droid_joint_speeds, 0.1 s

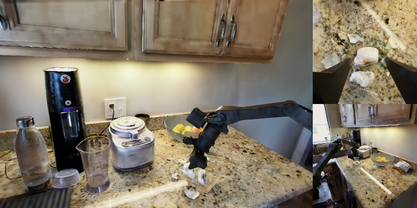R joints 35 149 128 -49 -5 -13, 466 340 75, 23 26 -94, 75 -66 0, 67. Camera 20 698 502, 88 -36 -31, -36 -93 5

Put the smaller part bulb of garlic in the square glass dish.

[0.01, -0.08, 0.11, -0.17, 0.03, 0.00, 0.14]
